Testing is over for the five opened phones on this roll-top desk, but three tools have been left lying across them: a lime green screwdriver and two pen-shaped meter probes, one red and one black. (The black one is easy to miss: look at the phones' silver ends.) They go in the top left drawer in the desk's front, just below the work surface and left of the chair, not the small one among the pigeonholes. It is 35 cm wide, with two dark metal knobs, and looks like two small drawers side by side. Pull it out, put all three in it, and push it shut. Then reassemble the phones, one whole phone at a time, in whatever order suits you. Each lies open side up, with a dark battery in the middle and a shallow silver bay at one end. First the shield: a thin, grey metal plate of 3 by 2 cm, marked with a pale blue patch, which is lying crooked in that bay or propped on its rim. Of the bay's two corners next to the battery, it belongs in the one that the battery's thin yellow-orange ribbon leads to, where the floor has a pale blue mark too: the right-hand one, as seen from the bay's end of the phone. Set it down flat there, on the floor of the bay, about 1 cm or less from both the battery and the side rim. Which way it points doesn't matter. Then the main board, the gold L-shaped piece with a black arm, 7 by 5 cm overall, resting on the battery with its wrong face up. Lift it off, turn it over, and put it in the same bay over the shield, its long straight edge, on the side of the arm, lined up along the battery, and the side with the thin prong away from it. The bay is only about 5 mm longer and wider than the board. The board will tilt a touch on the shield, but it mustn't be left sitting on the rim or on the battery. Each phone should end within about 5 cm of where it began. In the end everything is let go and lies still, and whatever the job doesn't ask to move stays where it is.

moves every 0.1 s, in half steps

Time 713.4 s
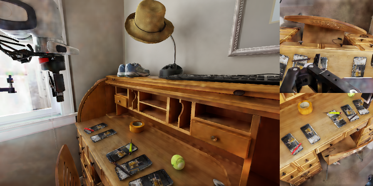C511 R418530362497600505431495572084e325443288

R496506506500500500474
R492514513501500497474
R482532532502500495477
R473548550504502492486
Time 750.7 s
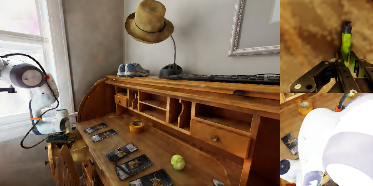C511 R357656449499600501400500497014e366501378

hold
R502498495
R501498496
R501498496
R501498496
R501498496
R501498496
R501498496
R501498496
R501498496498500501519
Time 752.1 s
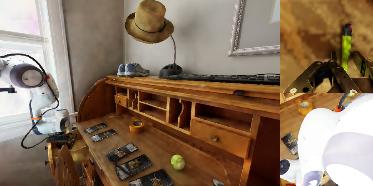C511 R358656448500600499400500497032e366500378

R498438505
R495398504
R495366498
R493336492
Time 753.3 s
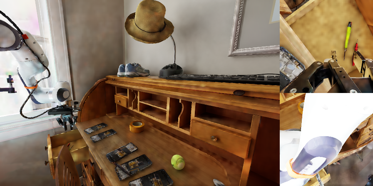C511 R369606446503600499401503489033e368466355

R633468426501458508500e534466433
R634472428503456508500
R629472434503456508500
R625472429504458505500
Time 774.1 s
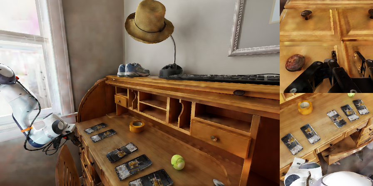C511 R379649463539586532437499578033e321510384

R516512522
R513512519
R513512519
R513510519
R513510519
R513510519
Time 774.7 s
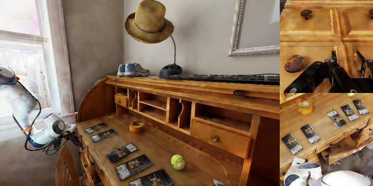C511 R379650463539586532437500578033e321511385

R513508519
R500500500500500500500
hold
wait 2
R496494495500500500518
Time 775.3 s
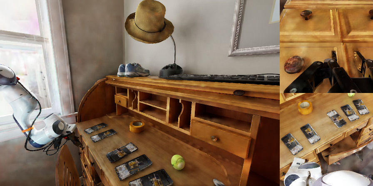C511 R379650463539586532437500578034e321511385

R491490493500500500518
R475476483500500500515
R459464474500500500507
R444440460499500503500
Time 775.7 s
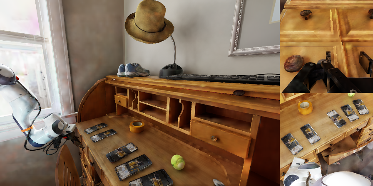C511 R378649463539586532437500578051e321509384

R432422445497500503500
R435392440491500510500
R443370440486500515500
R456346441479502524500
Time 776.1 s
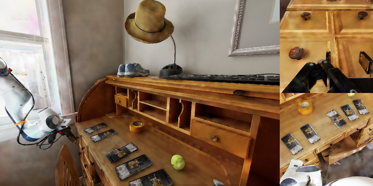C511 R372637461537588530437500578051e320496380

R459330442475500530500
R467326448472494535500
R477328453472488535500
R508364461473474531500
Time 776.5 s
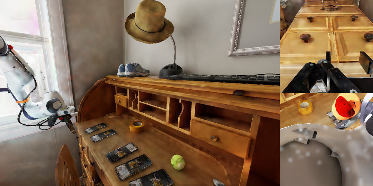C511 R371614459522596519437500577051e337473370

R534402471474462528500
R571458484474448524500
R596500502474438522500
R599526516474436517500
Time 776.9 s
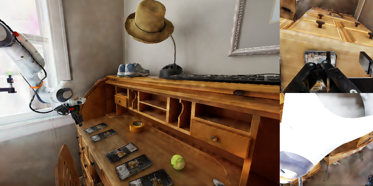C511 R385603457508599510419501558051e355467362

R593540529476440517500
R560546532481454513500
R530544532487466511500
R498540524490480508500
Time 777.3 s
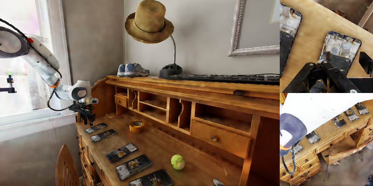C511 R400605460501600503408500538051e366474364

R480532515493488505500
R473526507494494502500
R471522502
R473520497
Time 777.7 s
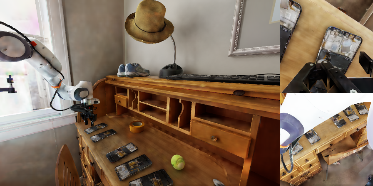C511 R400606462500600502406499534051e368477366

R475520496
R480518497
R487514498
R495506498
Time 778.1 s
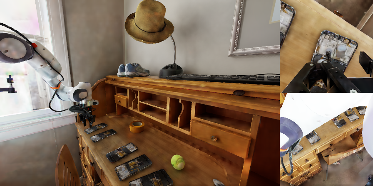C511 R396608461499600501406499533051e367478366

R502500499
R506498498
R508496497
R506498498
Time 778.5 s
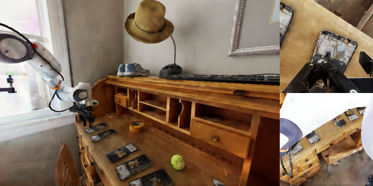C511 R397608462499600501406499534051e367478367

R503498497
hold
hold
hold
hold
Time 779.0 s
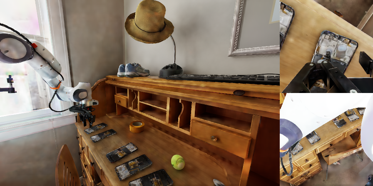C511 R397608462500600500406500535051e367478367

hold
R501506497500502500480
R501514496500502500480
R500526494500504500483
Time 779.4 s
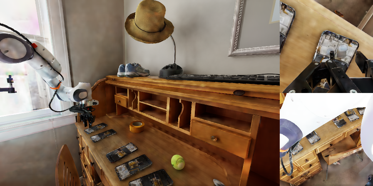C511 R397609461500600500406500535035e367478367

R498538494500504500492
R499538496
R498532501
R500522506
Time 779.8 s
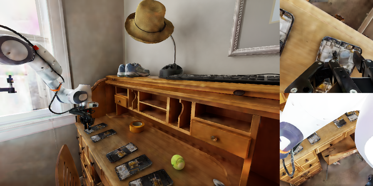C511 R397613459500600498407500536030e367480368

R501514508
R501510510
R501508510
R501508510
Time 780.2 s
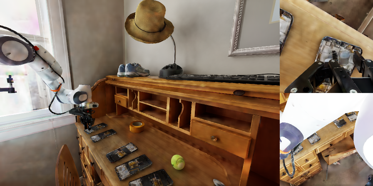C511 R397613460500600499407500537030e367480368

R501508508
R501508504
R501504502
hold
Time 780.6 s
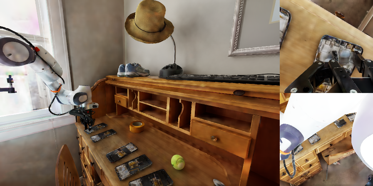C511 R397614461500600500407500537030e367481368

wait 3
R500498500
R500500500
R500502500
R500504500
R500506500
R500508500
R501508502
R501508502
R501508502
R501506502
R501506502
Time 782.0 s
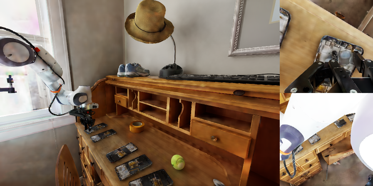C511 R397615461500600500407500537030e367481369

R501506502
R501504502
R501504502
R501504502
R501504502
R501504502
R501504502
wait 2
R499504498
R499504498
R499502498500500500470
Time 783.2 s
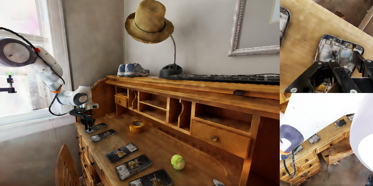C511 R397615461500600501407500537029e367481369

R499500498500500500470
R499500498498500501473
R502502495498500501481
R502502495498500501481
R502502495498500501481
R502496495
R502492495
R502480495
R502466495
R511458490498510501490
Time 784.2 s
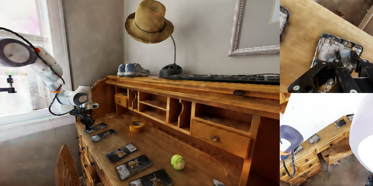C511 R397615462500600501407500537020e367481369

R517452488498518501490
R530452477499536503490
R538454470499548503490
R534464469499548504490
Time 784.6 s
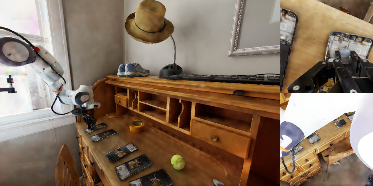C511 R403613460503600501414502552020e368481368

R522472471500542506490
R503482478500528506490
R490490484500518506490
R483492489500510506490
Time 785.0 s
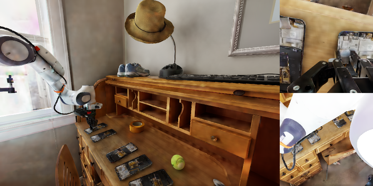C511 R407614458503600500422502563020e368481368

R482494491500506506490
R483492493502504506490
R483494493502504506490
R483494493502504506490
R483494493502504506490
R483494493502502506490
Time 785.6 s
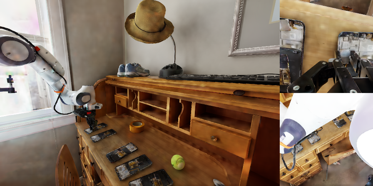C511 R407614458503600500423502564020e368481368

R483494493502502506490
R485494493500502506490
R485494493
R485494493
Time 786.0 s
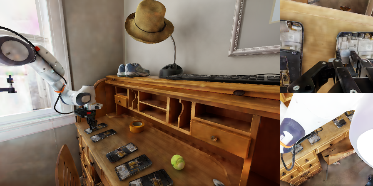C511 R406614458501600500424501565020e368481368

R487494492
R489494493
R494494494
R496494495
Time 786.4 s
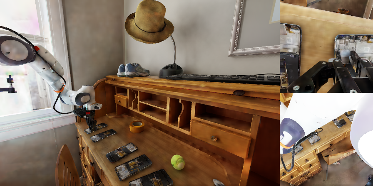C511 R405614458500600500424500565020e368480368

R498494494
R499494496
R501494497
R502494499
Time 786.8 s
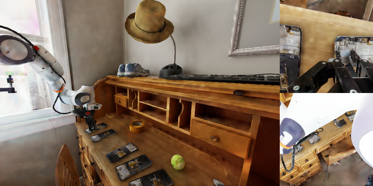C511 R404614457500600500424500564020e368480368

R502494499
R503494501
R503494501
R503494503
R503494503
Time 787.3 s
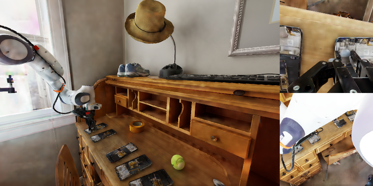C511 R404614457500600499423500564020e368480368

R503496503
R503498503
hold
hold
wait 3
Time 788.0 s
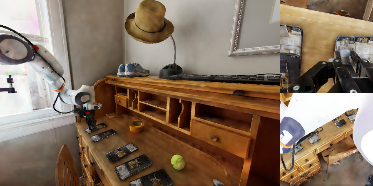C511 R405613457500600500424500565020e368480367

hold
R501500502502500499538
R503500501502500499538
R503494501502500499538
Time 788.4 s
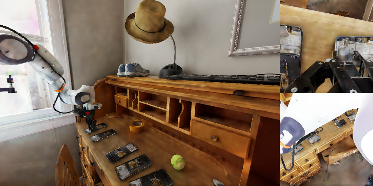C511 R405613457500600500424500565033e368480367

R503488501502500499529
R501476502498502501521
R501466504497506503513
R503464508489522510500
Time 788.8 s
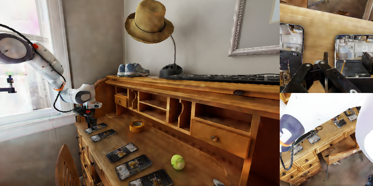C511 R405610457499600499424500565058e368479367

R505466513483538517500
R509474520480550522500
R512486528480556526500
R514504533480558528500
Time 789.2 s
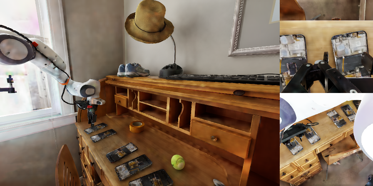C511 R405603457488599491437499578058e369480367

R517516536480558528500
R516522541483560531500
R515522543484560533500
R516520545487564536500
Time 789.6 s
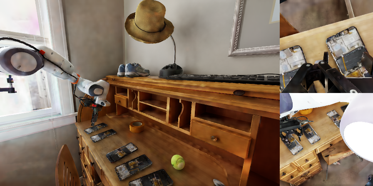C511 R406602460467594488464499593058e376492370

R518518545488568538500
R518518547490574544500
R519520548491578548500
R520524550497582552500
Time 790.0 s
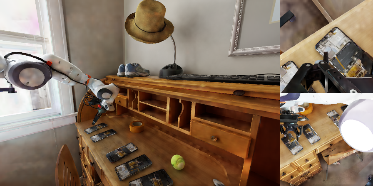C511 R408601464444583501498497600058e384503368

R520526550500584555500
R518526547507584555500
R518528547510584552500
R514532540510578545500
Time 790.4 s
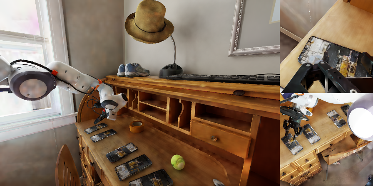C511 R412602471429563532537495593058e393509363

R506536530508570542500
R498544518504552528500
R494550508500536519500
R492548503496520508500
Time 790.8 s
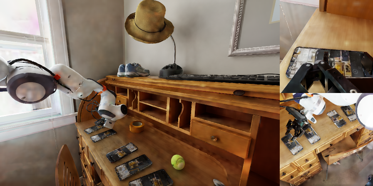C511 R413605474430550552559498581058e397508358

R492546503495512504500
R496540501494508500500
R498534501494508500500
R500532500494508500500
